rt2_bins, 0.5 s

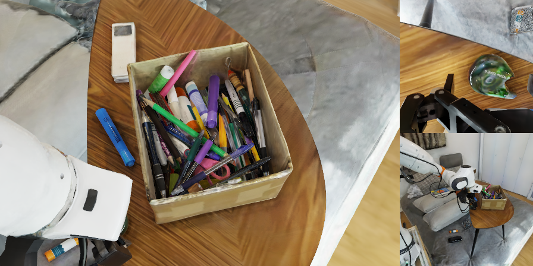R 544 -56 20, 17 -4 -98, 25 97 0, 84. Camera 528 -239 557, 36 29 -89, 65 -76 1

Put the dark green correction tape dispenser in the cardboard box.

0 128 128 128 128 128 128 1
